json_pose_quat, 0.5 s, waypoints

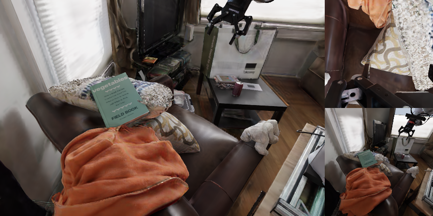R 492 32 620, 10 42 -90, 97 16 18, 89. Camera 138 659 798, 57 -57 -59, -68 -73 4
{"arm": {"position": [0.492, 0.032, 0.620], "rotation": [0.096, -0.616, -0.756, -0.200], "gripper": 0.089}}

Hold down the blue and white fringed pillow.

{"arm": {"position": [0.623, 0.143, 0.580], "rotation": [0.302, -0.816, -0.424, -0.253]}}
